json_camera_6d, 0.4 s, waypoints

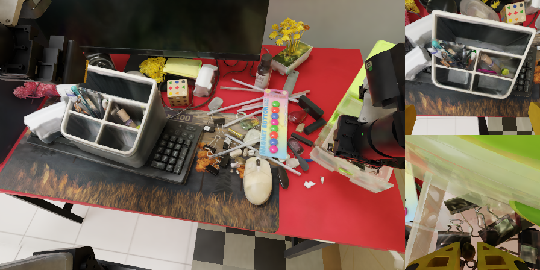R 277 21 449, 18 14 97, 95 24 -21, 9. L -239 -98 367, 11 8 99, 99 8 -12, 93. Camera 542, -7 -52 -85
{"right": {"position": [0.277, 0.021, 0.449], "rotation": [0.261, -0.961, 0.092, 0.949, 0.237, -0.208], "gripper": 0.009}, "left": {"position": [-0.239, -0.098, 0.367], "rotation": [0.092, -0.993, 0.074, 0.989, 0.083, -0.119], "gripper": 0.093}}

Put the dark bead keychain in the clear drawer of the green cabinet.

{"right": {"position": [0.283, 0.015, 0.446], "rotation": [0.253, -0.966, 0.059, 0.945, 0.234, -0.228], "gripper": 0.003}, "left": {"position": [-0.239, -0.098, 0.367], "rotation": [0.092, -0.993, 0.074, 0.989, 0.083, -0.119], "gripper": 0.093}}
